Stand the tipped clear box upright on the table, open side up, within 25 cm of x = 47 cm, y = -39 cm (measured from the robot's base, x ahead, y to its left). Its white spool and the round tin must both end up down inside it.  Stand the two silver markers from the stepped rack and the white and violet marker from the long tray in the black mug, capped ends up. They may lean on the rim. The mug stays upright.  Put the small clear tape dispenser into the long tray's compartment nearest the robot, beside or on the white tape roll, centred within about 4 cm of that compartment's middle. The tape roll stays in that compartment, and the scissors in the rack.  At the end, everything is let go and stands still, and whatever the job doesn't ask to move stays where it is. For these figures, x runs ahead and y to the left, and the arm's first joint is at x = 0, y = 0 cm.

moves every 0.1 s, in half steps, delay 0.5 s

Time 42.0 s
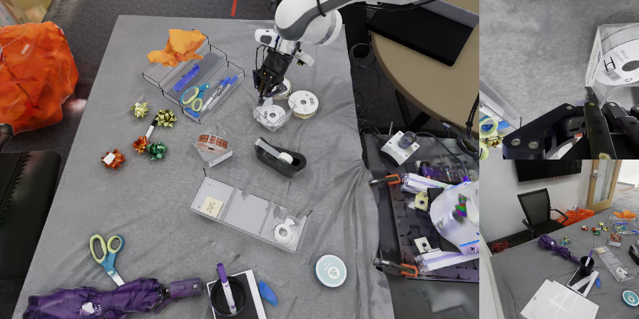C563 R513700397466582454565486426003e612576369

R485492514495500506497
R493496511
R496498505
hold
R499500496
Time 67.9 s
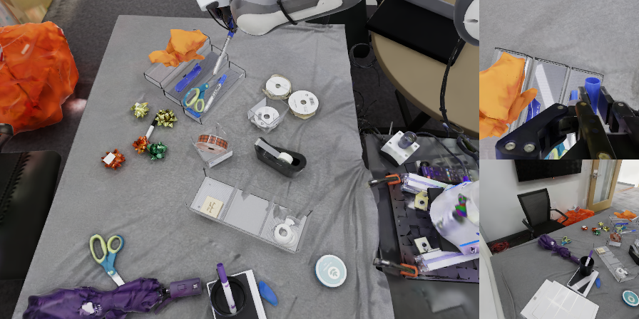C563 R493660436500593538590517460016e591569348

R505500494
R500504497
R497506502
R495504504
R494502505
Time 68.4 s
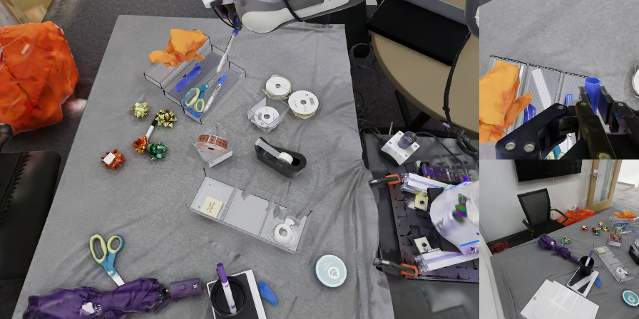C563 R497657435502592539589516457016e593566347

R494502505
R492502503
R492502503
R492502503
R492502503
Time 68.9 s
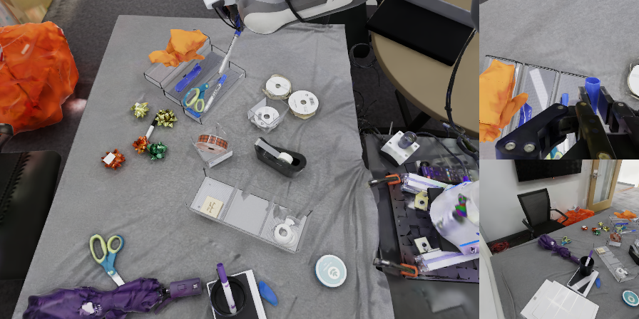C563 R498657435502592539589516457016e593565346

R492502503
R492502503
R492502503
R494502505
R495502504
R497502502
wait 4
R494498489e496500495
R477498457501494494490e489498486
R453498413503488490490e479496466
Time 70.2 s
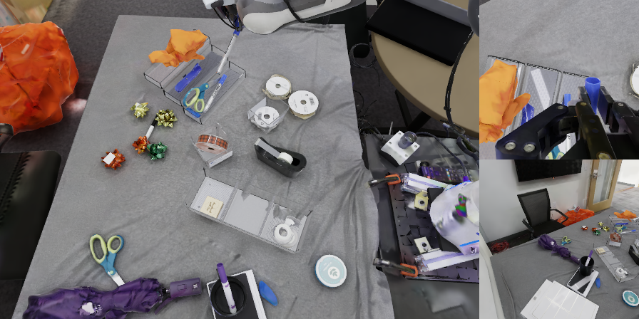C563 R497658435502592539589516457016e592566346

R430494357507482482490e467492445
R415490305510476477490e459486421
R411482261516474475490e457482399
R417470230522470473490e462476383
R435456211529468472490e474470368
R475460302524478482490e492470405
R491452299528478484490e502468402
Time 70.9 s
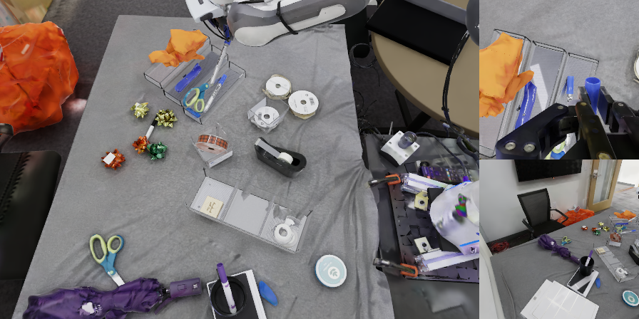C563 R486658418502591540593512467016e588566339

R505446291533476484490e513464396
R516436253540470487490e521462377
R527426218544466491490e531460364
R534438302535478496490e535464402
R547432319536478500490e544462410
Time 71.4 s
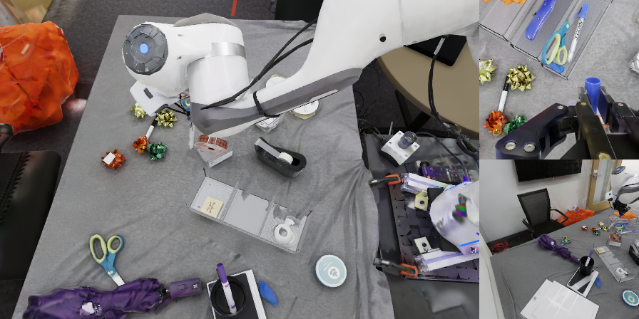C563 R468655366504585552599502489016e580564318

R553428340536478505490e550464421
R560424332537476509490e557464420
R568422326534476511490e561466422
R571426346531480514490e561466432
R564434390525484513490e554470453
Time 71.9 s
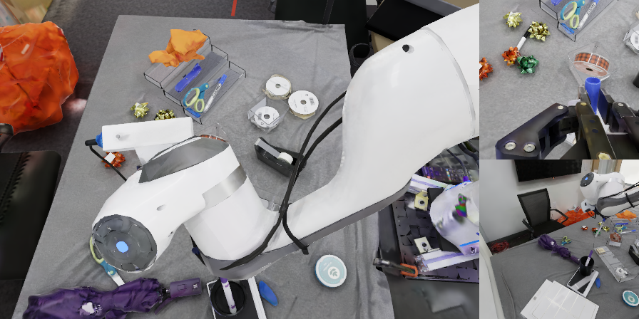C563 R467646316495572569599497510016e582561297

R548450445519492511490e543474474
R532466496512498506490e529478495
R520478525508502504490
R514482535505504504490
R516484531505502504490
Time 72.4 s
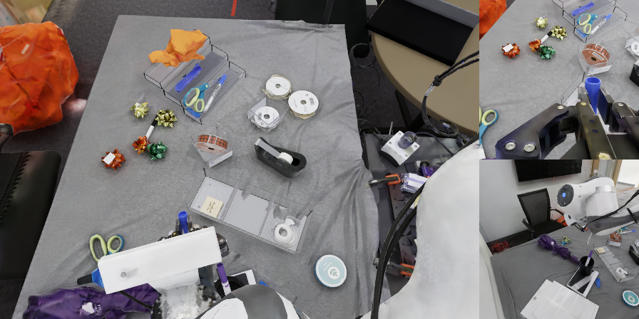C563 R475635279479557579596499527016e588559283

R517486522
R518486519
R518488517
R514490512
R509494508
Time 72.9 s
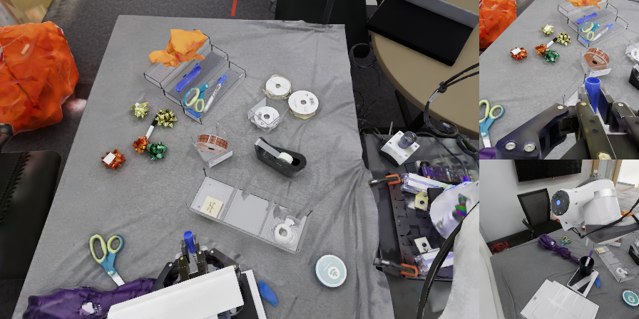C563 R477632276476554581596499528016e590558280

R502498503
hold
R496504498
R495504496
R495504496
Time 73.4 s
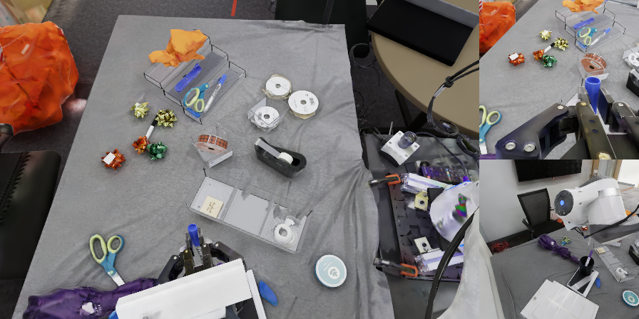C563 R479631279476552582596500528016e592556281

R495504496
R495504496
R495504496
R495504496
R495502496
R496502498
R496502498
R496502498
R496502498
R496500498
R496500498
hold
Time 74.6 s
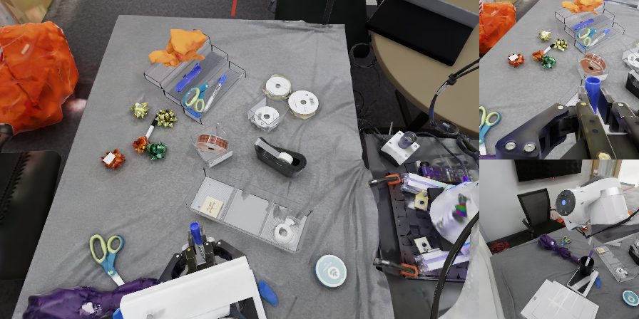C563 R479631279476552582596500529016e593555281

hold
hold
hold
hold
hold
R505518494
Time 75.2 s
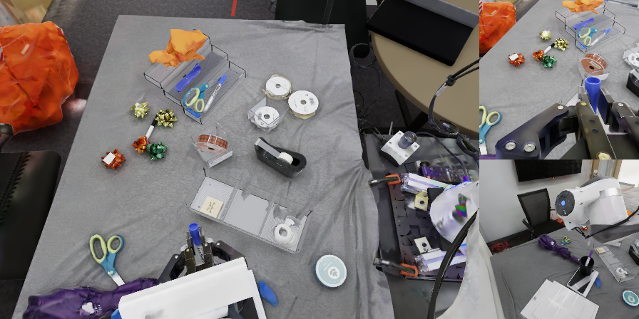C563 R479631279476552582596500528016e592556281

R507538487
R509564475
R511582466
R512582463
R513580465
R511574466
R510570467
R507568467
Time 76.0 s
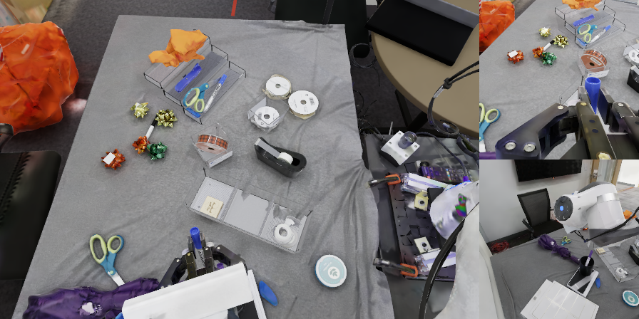C563 R479638277476553582596500528016e590558279

R507566467
R507566467
R505556471
R503548475
R502538476
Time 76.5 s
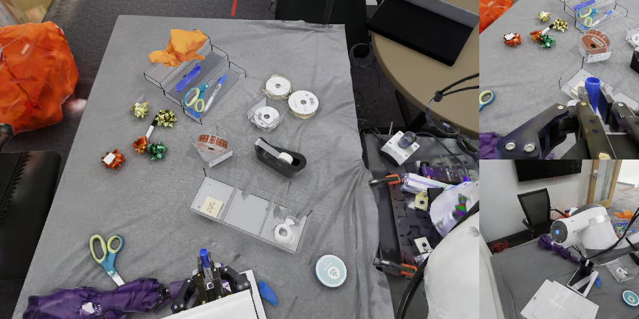C563 R482653271477552582596499528016e586564276

R501532479
R499520483
R500510487
R500502490500500500516
R499500493500500500516
